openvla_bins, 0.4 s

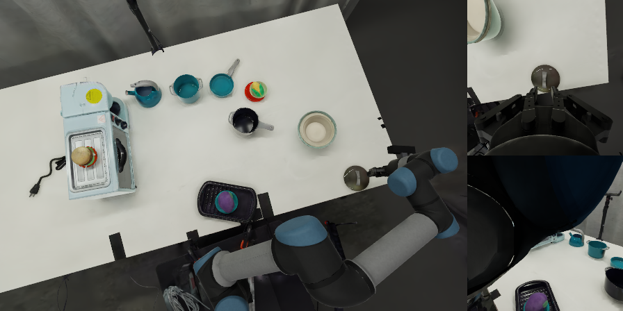R 569 75 1020, -18 22 96, 98 4 17, 32. Camera 1138, 0 -16 -99

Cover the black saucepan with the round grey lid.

121 137 164 128 128 130 97
